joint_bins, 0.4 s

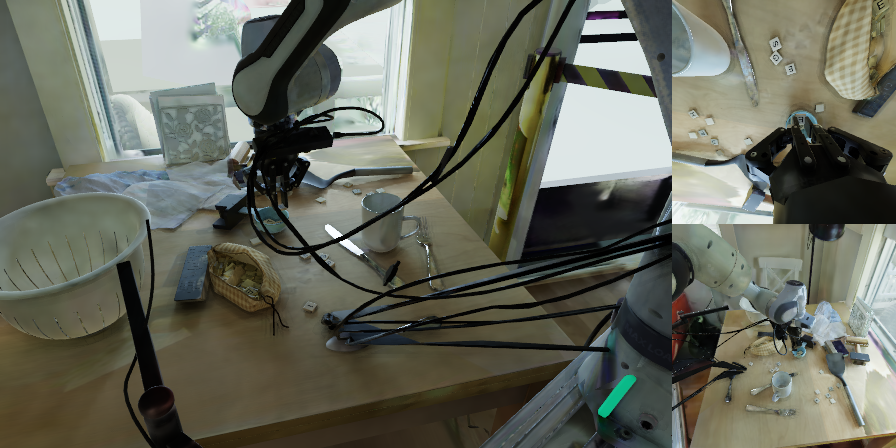R joints 12 37 -2 -102 -1 139 25, 650 113 80, 0 -1 -100, 24 97 -1, 17. Camera -61 539 558, 65 -53 -54, -63 -78 0

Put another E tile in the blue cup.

128 138 127 135 129 131 134 0
